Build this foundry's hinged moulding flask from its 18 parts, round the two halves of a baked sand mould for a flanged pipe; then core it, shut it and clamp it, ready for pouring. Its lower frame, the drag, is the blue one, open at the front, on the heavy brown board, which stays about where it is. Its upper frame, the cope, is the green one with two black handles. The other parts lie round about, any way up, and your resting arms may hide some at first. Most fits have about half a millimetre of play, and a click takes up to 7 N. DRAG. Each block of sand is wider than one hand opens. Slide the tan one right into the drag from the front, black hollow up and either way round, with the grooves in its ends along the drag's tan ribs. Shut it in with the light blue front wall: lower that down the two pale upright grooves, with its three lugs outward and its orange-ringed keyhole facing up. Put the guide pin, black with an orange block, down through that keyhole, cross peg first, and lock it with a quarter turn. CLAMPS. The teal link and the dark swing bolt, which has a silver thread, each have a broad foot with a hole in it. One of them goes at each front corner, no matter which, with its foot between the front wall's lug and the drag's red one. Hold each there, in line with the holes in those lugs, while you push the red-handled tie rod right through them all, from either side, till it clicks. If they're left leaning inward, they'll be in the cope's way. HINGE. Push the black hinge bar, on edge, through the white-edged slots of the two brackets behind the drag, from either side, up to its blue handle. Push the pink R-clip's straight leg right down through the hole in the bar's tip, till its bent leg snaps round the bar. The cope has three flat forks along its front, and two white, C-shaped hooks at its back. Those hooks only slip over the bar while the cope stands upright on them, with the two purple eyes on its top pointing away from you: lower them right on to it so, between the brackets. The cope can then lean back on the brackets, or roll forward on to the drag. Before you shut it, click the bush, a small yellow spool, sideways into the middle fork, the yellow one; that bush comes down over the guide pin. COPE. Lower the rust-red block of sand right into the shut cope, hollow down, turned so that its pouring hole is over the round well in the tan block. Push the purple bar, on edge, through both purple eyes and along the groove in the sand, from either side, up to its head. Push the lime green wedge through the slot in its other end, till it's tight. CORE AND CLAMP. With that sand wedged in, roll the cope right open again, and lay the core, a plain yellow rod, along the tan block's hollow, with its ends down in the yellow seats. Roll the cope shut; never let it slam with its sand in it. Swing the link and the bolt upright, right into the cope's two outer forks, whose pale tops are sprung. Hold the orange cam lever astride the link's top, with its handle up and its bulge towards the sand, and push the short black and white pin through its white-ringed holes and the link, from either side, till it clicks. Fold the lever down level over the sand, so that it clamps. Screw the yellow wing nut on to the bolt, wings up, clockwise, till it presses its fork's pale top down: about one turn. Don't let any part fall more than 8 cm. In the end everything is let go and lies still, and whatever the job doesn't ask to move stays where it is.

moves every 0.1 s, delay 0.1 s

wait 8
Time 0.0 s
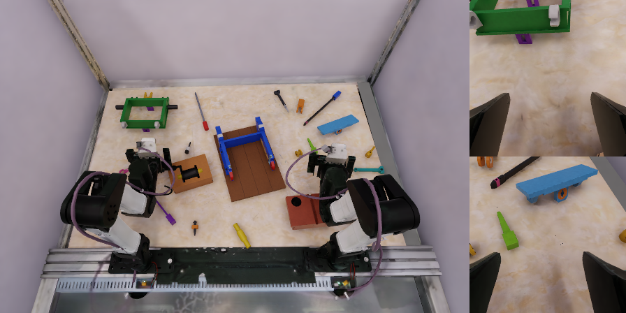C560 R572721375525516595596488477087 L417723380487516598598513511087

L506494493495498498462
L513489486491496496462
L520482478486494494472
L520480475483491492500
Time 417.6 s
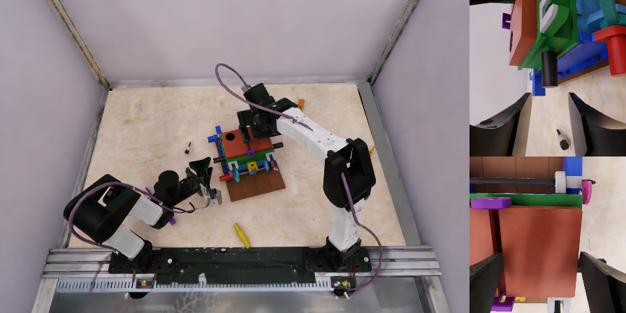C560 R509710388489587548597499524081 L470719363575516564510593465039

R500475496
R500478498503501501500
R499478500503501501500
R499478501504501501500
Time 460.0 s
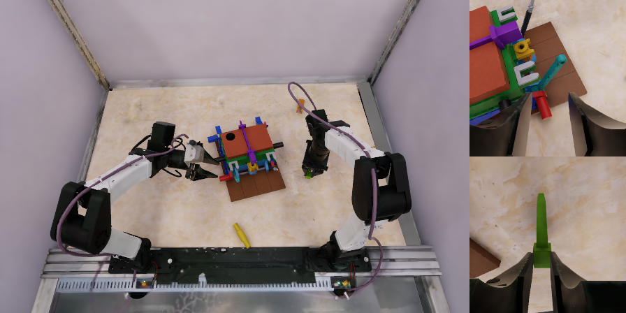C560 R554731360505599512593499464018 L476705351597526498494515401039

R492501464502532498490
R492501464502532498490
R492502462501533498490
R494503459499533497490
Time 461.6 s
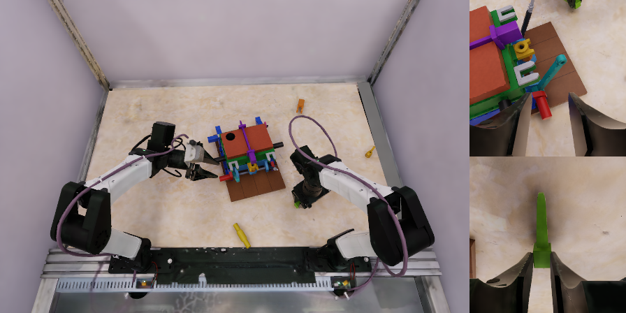C560 R546736336511599506552499415025 L476705351597526498494515401039

R504503498
R502501500
hold
hold
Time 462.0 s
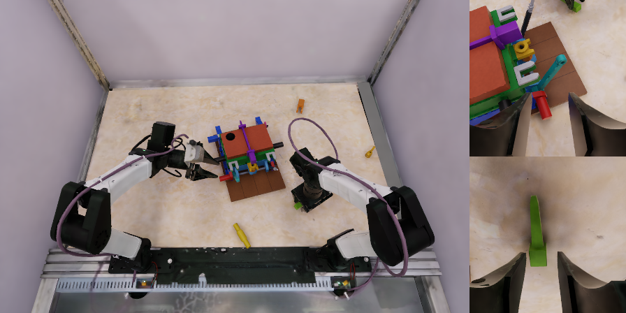C560 R547737335514599506551498414033 L476705351597526498494515401039

R499495499
R499489498
R498478497
R497466498
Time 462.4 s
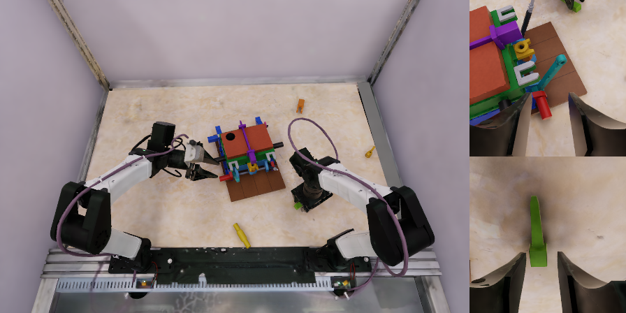C560 R547737335515599506550498414033 L476705351597526498494515401039

R496467500
R498475500
R501488496
R501492496
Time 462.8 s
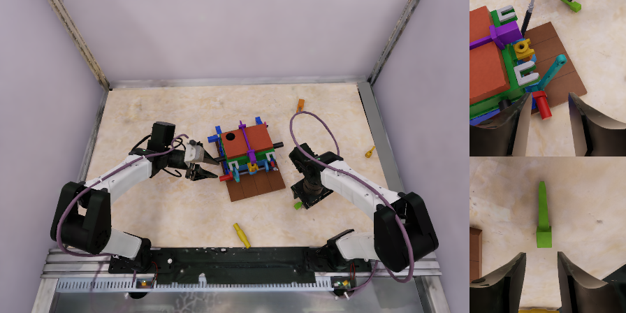C560 R546731335514599508551500414033 L476705351597526498494515401039

R500492498
R500492499
R499493501
R499494502
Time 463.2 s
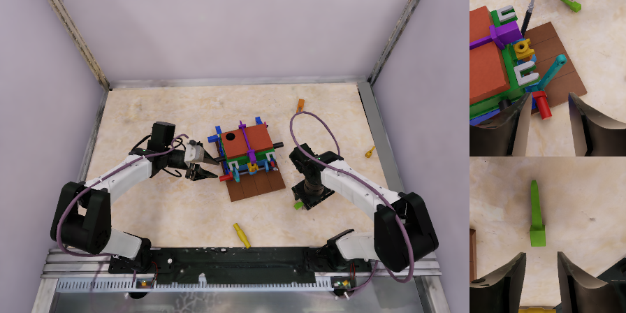C560 R547730334515599506550497414033 L476705351597526498494515401039

R499496501
hold
hold
hold
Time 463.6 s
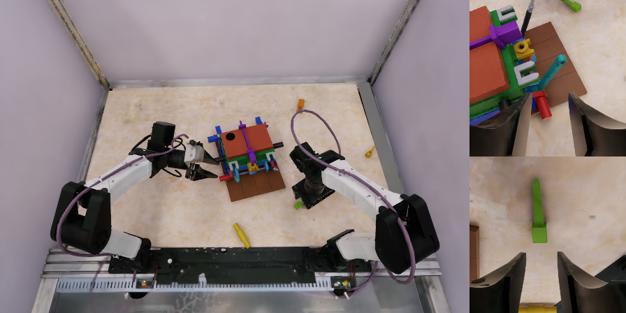C560 R547729334514599507550498414033 L476705351597526498494515401039

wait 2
R500499506502495500500 L513496495499496500493
R500497511504490499500 L527493490498492500493
R501496515506486498500 L536491487498488501495
R502494519508484497500 L540489489498485500500
